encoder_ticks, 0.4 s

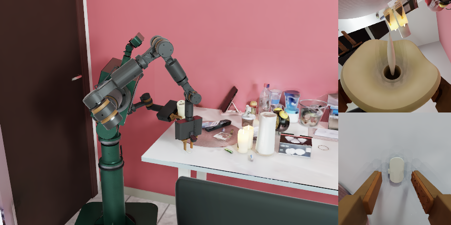R joints 53 103 102 92 -5 33 76, 428 -161 26, 0 0 -100, -82 -58 0, 31. L joints -57 -129 141 -150 -19 58 -85, 403 96 109, 72 -68 9, 59 68 44, 52. Base. Camera 377 -1812 812, -3 94 -34, 100 3 0
2654,3218,3212,3095,1995,2425,2914,31,1394,586,3649,347,1837,2707,1086,52,0,0,2048

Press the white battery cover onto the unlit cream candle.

2646,3220,3210,3094,1995,2418,2914,32,1394,586,3649,351,1838,2707,1087,11,0,0,2048
